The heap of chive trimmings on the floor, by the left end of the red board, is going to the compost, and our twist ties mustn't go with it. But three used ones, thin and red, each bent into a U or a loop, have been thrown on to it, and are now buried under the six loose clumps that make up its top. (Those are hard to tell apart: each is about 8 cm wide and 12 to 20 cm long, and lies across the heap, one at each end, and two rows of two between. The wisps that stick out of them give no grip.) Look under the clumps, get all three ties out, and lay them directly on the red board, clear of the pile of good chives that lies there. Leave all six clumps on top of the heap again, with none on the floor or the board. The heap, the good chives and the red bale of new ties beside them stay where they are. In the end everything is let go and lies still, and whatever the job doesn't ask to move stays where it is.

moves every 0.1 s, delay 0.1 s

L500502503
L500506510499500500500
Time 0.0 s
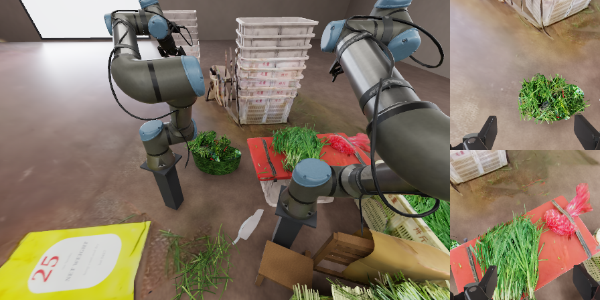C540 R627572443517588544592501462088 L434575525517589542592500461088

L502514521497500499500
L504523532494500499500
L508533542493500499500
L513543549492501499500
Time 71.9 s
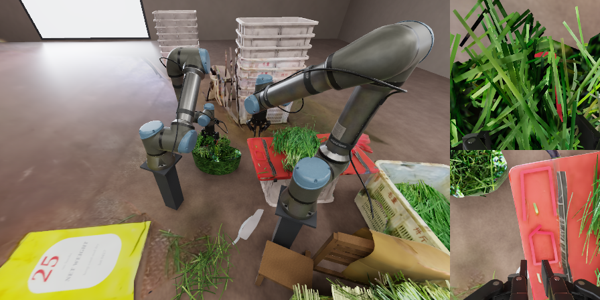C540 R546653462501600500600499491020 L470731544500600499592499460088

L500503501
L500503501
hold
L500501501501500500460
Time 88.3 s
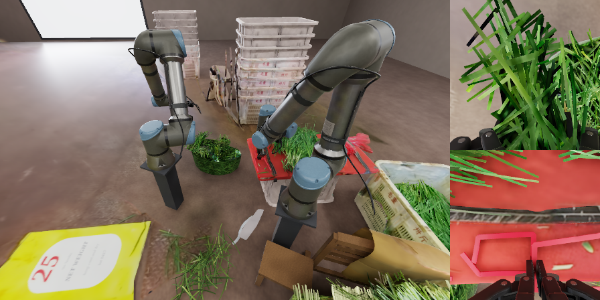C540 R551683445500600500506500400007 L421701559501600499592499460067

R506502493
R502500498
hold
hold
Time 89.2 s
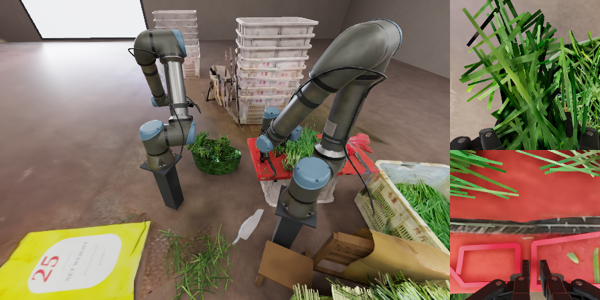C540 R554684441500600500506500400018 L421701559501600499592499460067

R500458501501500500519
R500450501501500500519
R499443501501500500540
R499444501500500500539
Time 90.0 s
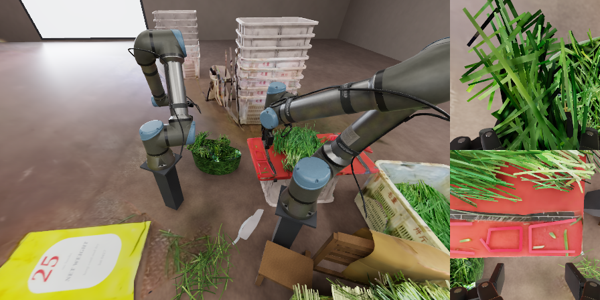C540 R554653441500600500507500400079 L421701559501600499592499460067

hold
hold
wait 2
L511501499
L541504496
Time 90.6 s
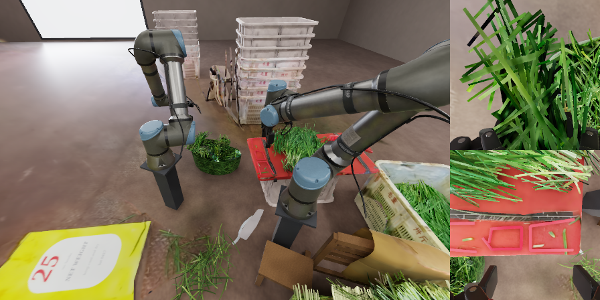C540 R554651441500600500507500400088 L421701559501600499592499460067

L578507489
L605510478
L610510468
L597509465
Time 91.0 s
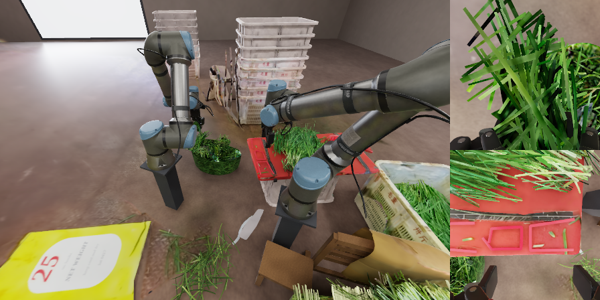C540 R554651441500600500506500400088 L449703554500600500592499460067

L566507472
L530504485
L507502496
hold
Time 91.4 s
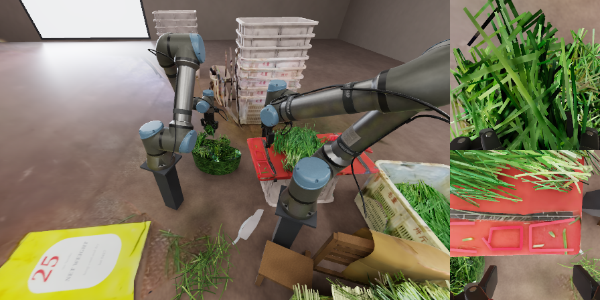C540 R554651441500600500506500400088 L470705546500600500592499460067

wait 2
L499507499
L499513499500500501490
L500517499
L500517500
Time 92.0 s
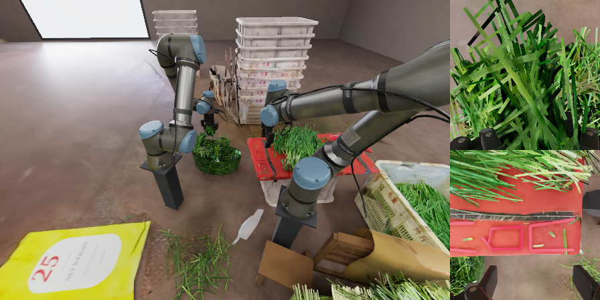C540 R554651441500600500507500400088 L470708545500600500592500460067

L500516501
L500515501
L500515500
L500515501
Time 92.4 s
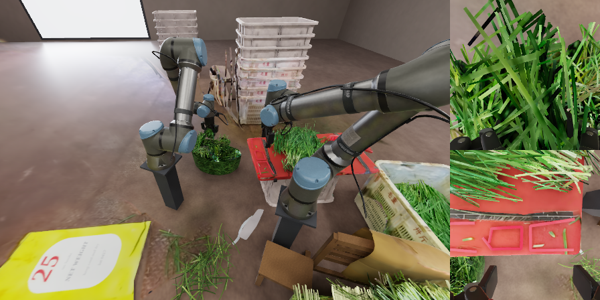C540 R554651441500600500507500400088 L470714545500600500592500460067

L500516500
L500516501
L500517500
L500515501
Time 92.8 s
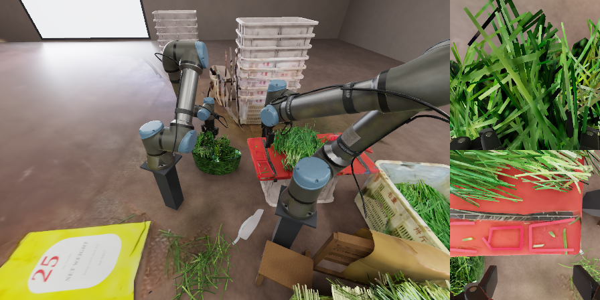C540 R554651441500600500507500400088 L470719545500600500592500460067

L500515501
L500515501
L499517501
L499517501
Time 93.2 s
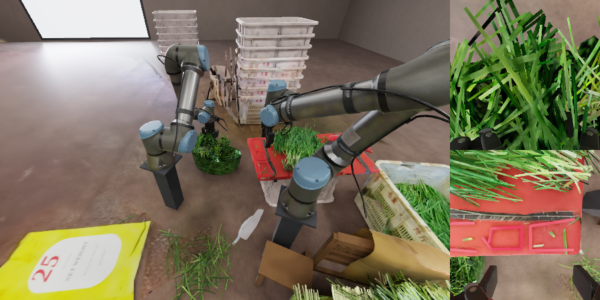C540 R554651441500600500507500400088 L470725545500600500592500460067

L500517501
L500514500
L500510500
L500507500
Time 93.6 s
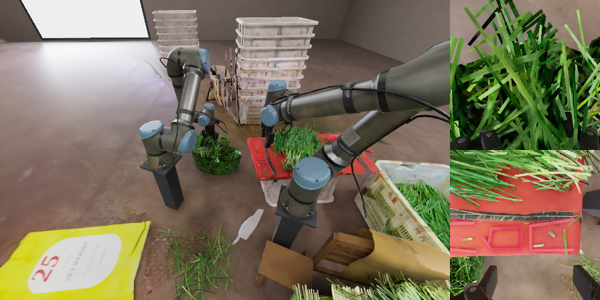C540 R554651441500600500507500400088 L470731545500600500592500460067

L500504501500500500514
L500502501500500500511
L500500501500500500511
L500500501500500500507
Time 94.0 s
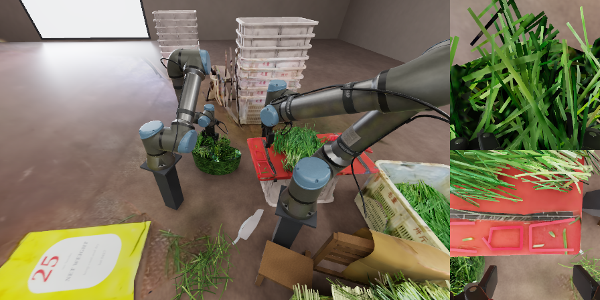C540 R554651441500600500507500400088 L470732545500600500592500460074

hold
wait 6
L500491500
L500482499
L500468500501500500505
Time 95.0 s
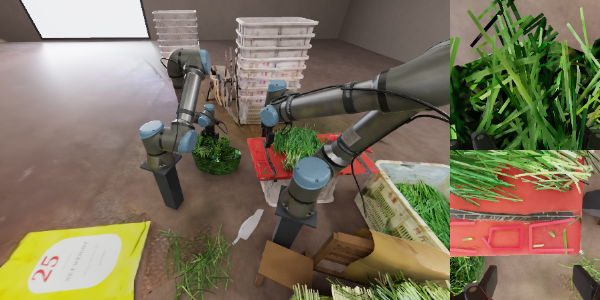C540 R554651441500600500507500400088 L470731545500600499592500460077

L500462500501500500505
L501463500500500500510
L501470500500500500506
L501483500500500500505
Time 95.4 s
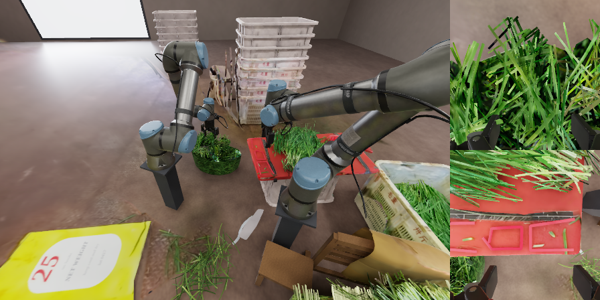C540 R554651441500600500507500400088 L470718545500600500592500460085

L500492500
hold
hold
hold
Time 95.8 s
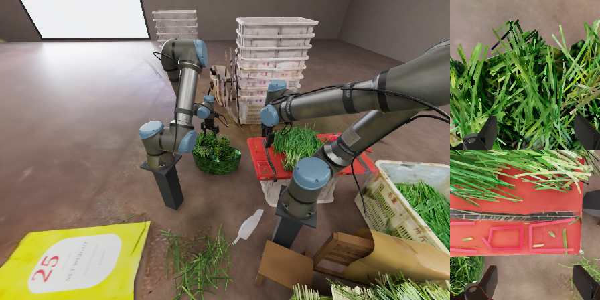C540 R554651441500600500507500400088 L470716545500600500592500460088

hold
hold
hold
hold
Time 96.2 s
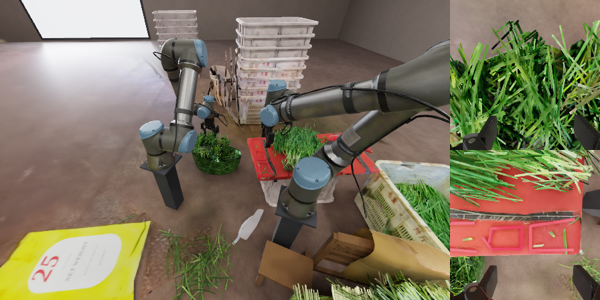C540 R554651441500600500507500400088 L470715545500600500592500460088

hold
hold
hold
hold
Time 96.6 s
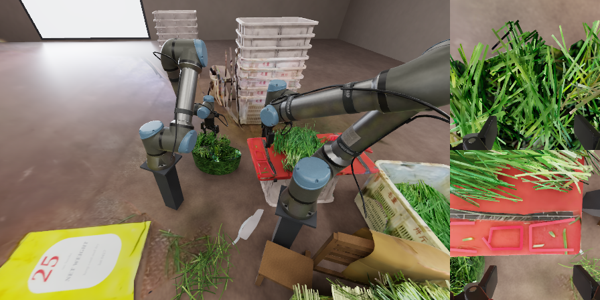C540 R554651441500600500507500400088 L470715545500600500592500460088

hold
hold
hold
hold
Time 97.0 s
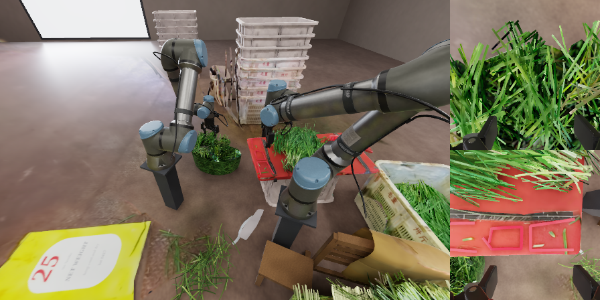C540 R554651441500600500507500400088 L470715545500600500592500460088

done
